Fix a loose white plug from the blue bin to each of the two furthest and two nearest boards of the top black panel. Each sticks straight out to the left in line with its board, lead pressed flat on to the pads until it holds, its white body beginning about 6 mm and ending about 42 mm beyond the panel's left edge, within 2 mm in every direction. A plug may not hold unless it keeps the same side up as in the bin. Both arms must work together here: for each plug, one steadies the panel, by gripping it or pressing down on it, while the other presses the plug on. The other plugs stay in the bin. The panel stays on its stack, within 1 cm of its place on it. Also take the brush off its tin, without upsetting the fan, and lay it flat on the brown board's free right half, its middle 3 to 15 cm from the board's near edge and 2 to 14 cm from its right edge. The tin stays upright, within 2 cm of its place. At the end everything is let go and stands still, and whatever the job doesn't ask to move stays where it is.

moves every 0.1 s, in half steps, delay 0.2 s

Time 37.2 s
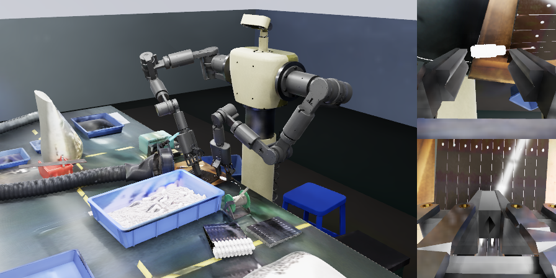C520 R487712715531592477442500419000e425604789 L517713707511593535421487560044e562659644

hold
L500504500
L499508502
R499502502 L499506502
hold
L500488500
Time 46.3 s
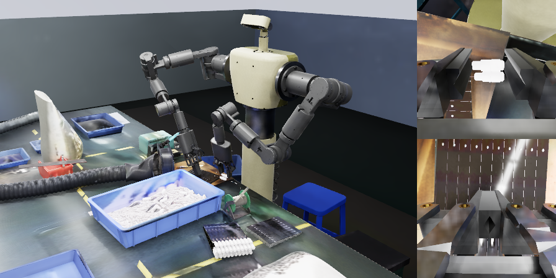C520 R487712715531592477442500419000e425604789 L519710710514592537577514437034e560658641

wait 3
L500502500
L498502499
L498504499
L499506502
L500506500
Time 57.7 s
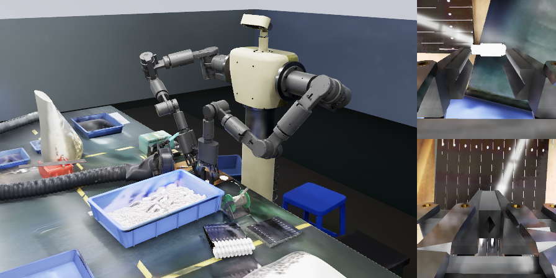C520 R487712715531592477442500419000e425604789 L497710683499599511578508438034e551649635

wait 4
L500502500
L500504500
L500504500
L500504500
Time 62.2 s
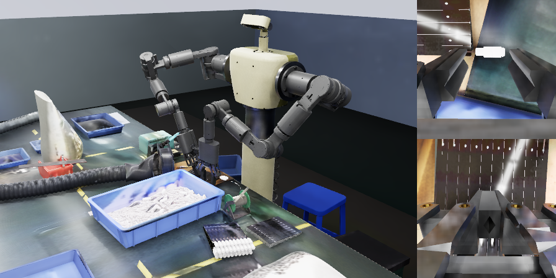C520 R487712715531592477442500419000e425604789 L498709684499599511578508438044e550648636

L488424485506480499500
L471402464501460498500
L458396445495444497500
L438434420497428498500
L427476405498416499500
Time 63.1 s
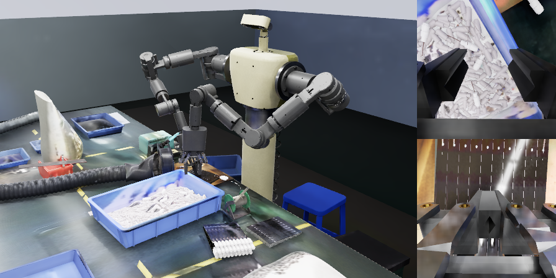C520 R487712715531592477442500419000e425604789 L477688658493599509596504529044e541633626

L428536403506410499500
L427534405506410499500
L436534416506420499500e480442479
L443534428507432500500e477430484
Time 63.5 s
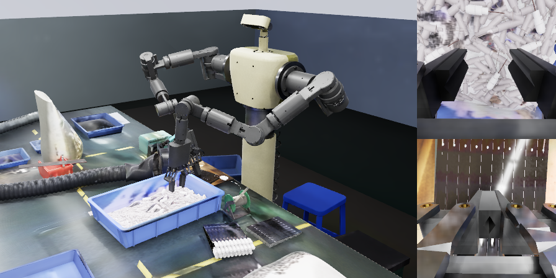C520 R487712715531592477442500419000e425604789 L460697634489599508549499587044e538624620

L461536450504456501500
L479540474502476501500
L490524491502490501500
L497504498
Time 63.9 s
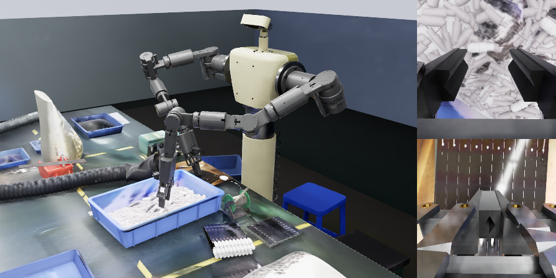C520 R487712715531592477442500419000e425604789 L454705625487599507522496597044e535616619

hold
hold
hold
L498508496
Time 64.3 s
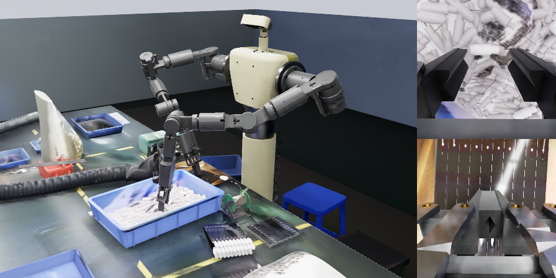C520 R487712715531592477442500419000e425604789 L453706624487599507520496598044e535615620

L497516493
L498522496
L498526499
L500520500
L500512500
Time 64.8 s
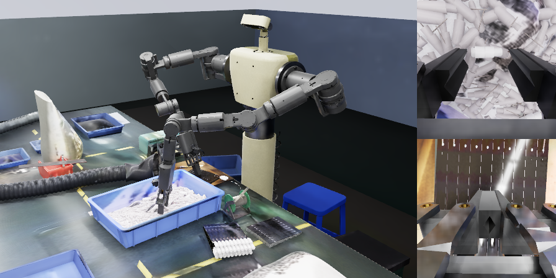C520 R487712715531592477442500419000e425604789 L453710623486599507520496598044e534613621

L500504500500500500495
L497500501500500500495
L497500501500500500495e496488502
L499502502500500500494
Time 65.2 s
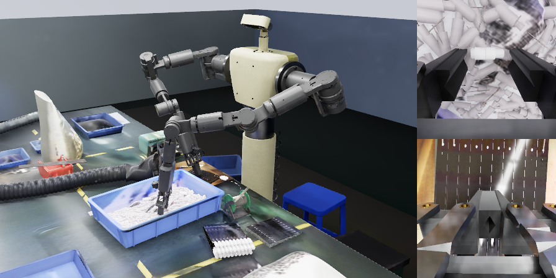C520 R487712715531592477442500419000e425604789 L453710623486599506520497598040e533612621

L499502502500500500495
L499500502500500500494
L501500503500500500494
L501502503500500500495
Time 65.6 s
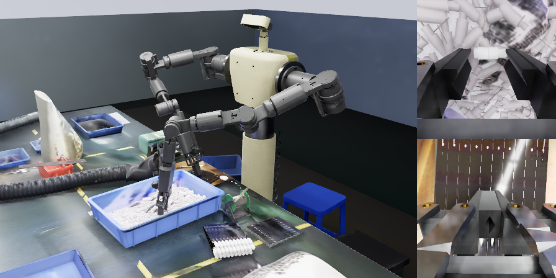C520 R487712715531592477442500419000e425604789 L452710622486599505520498598035e533610621

L501502503503500499494
L499502504503500499494
L499500504500500500495
L499502504500500500494
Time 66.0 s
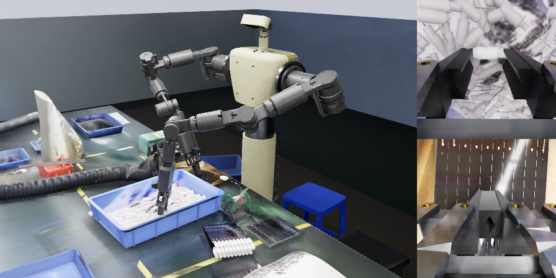C520 R487712715531592477442500419000e425604789 L452710622486599505520497598030e533610621

L503502507501500498495
L502498504501500498495
L502500504502500501507
Le503508495
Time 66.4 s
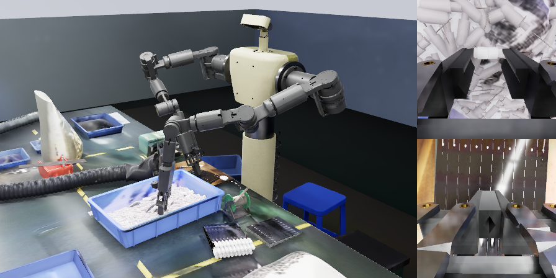C520 R487712715531592477442500419000e425604789 L452710622486599505520498598029e533610621

L503504499e497494508
Le495492518
Le495496518
Le496496517
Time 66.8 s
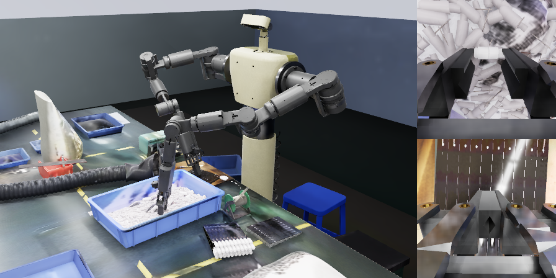C520 R487712715531592477442500419000e425604789 L452710622486599506520497598029e534611619

Le496496517
Le496496517
L501502503501500498517e494490513
L501502503501500498517e494490513
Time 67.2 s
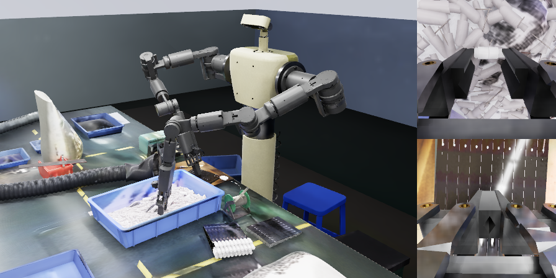C520 R487712715531592477442500419000e425604789 L452710622486599506520497598029e533611620

L501500503500500500513
Le503504492
hold
hold
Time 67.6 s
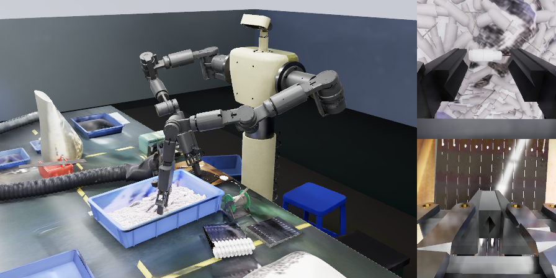C520 R487712715531592477442500419000e425604789 L452710625486599507521496598044e533610621

hold
L499490502
L502480501
L502474501
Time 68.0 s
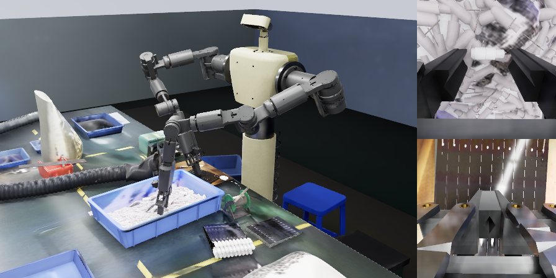C520 R487712715531592477442500419000e425604789 L452710625486599507521496598044e533610620

L501472498
L500482500
L501494498e501506503
Le501508506
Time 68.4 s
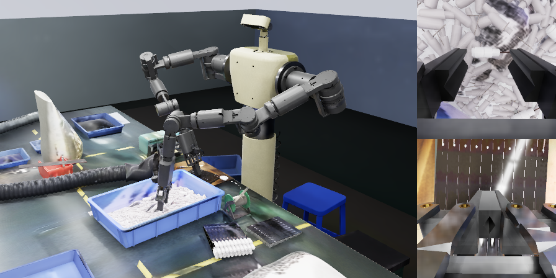C520 R487712715531592477442500419000e425604789 L452704624486599507521496598044e534611617

hold
hold
hold
hold
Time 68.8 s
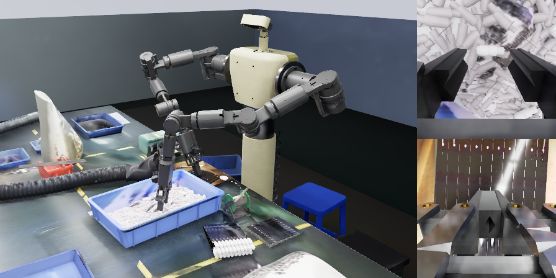C520 R487712715531592477442500419000e425604789 L453705623486599507520496598044e534612617

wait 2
R499502502
L511500527500526500500
L523500549498554499500
L532502567499574497500e504524508
L535502577500586500500
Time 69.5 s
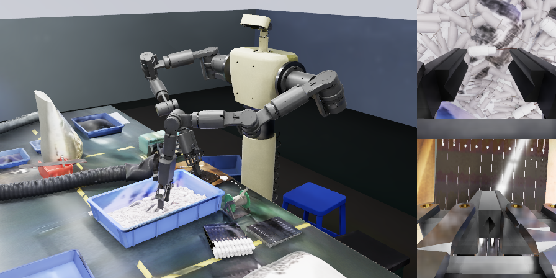C520 R487712715531592477442500419000e425604789 L454704629488599509540497592044e535614617

L536500579502588501500
L537502581502588501500
L537500581504588505500
R500500500 L536500582507588504500
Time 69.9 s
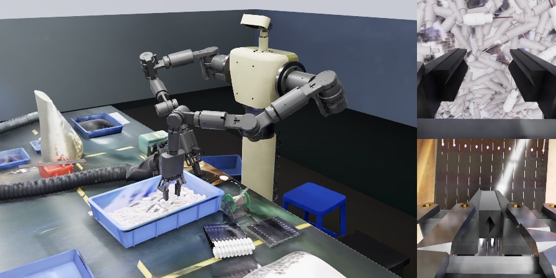C520 R487712715531592477442500419000e425604789 L463704647495599515592499539044e536618620

L533500573507578504500e500518529
L530500563506568506500e503522528
L523500549506552506500
L518500538505540503500
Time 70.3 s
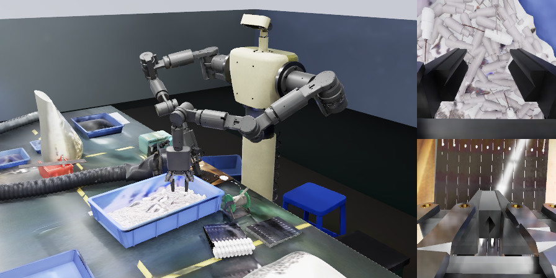C520 R487712715531592477442500419000e425604789 L469704661501598520599502488044e536621623

L508500520502520501500
L503500507
hold
hold
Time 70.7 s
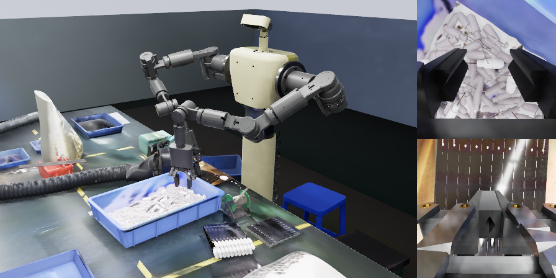C520 R487712715531592477442500419000e425604789 L471704666502598521595504470044e536622625

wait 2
L499508497
L502516497500502500500
R500500500 L502514497
L501514498
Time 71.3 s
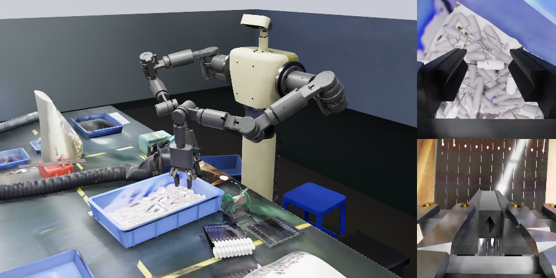C520 R487712715531592477442500419000e425604789 L471705666502598522595504470044e536622625

L501518498
L501520498
L500512500
L500506500
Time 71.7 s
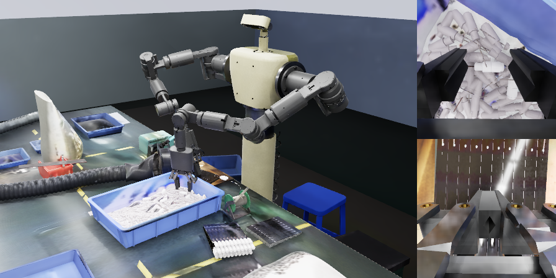C520 R487712715531592477442500419000e425604789 L471709666503598522595504470044e536623626

L500508500
L500506500500502500495
R501500503 L500502500500502500495
L500500500500500500495
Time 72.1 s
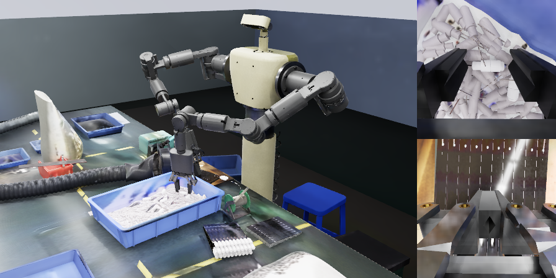C520 R487712715531592477442500419000e425604789 L471711665503598521595504469044e536623626

L500500500500500500494
L500500500500500500494
L500500500500500500494
L500500500500500500494
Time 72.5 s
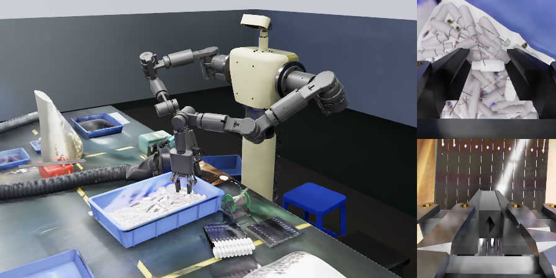C520 R487712715531592477442500419000e425604789 L471710665503598521595504469035e536623626

L500500500500500500495
L500500500500500500495
L500500500500500500507
hold
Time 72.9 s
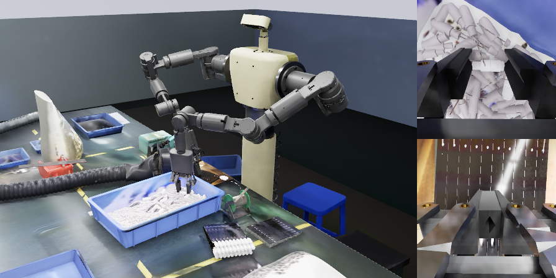C520 R487712715531592477442500419000e425604789 L471710665503598521595504469034e536623626

hold
hold
L500462500500502500500
L500424500
R500502500 L509396508502508501500
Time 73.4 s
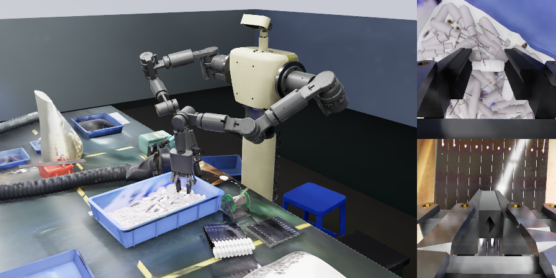C520 R487712715531592477442500419000e425604789 L472706665503598521595504468034e536621624

L524384518502512501500
L559426545499520502500e507518497
L590470570499528502500e518554510
L602514578500530500500
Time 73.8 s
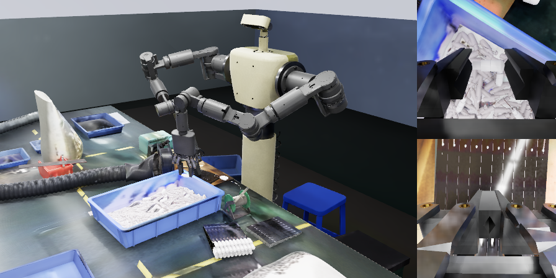C520 R487712715531592477442500419000e425604789 L478687671504598521591505460034e536621623

L597536575502528501500
L576562559500522500500
L558576544500518500500e536570532
L535568526500512500500e536564532
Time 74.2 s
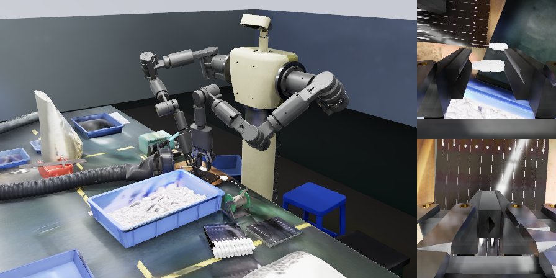C520 R487712715531592477442500419000e425604789 L498696687507598520581506441034e542634626

L522558517501506498500
L509536508
L503520502e517524518
L500510500e514522522
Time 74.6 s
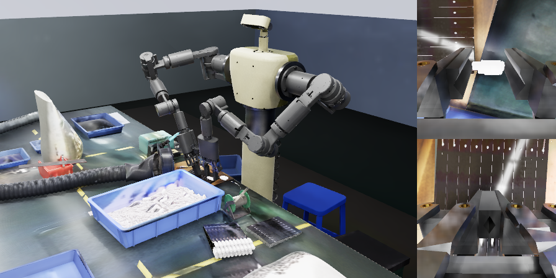C520 R487712715531592477442500419000e425604789 L502706690509598520578506438034e546643630

L502506501
hold
hold
hold
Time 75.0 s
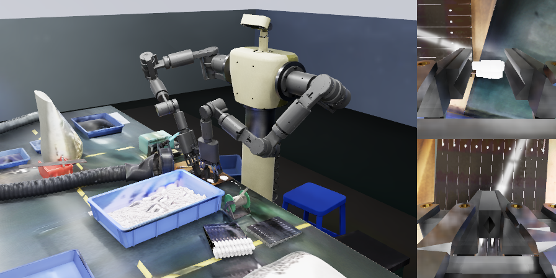C520 R487712715531592477442500419000e425604789 L502707690509598520578506438034e548645632

hold
L501504498
L501506498
L501508498
L500512500e512516515
L500512500e514518519
L502508501
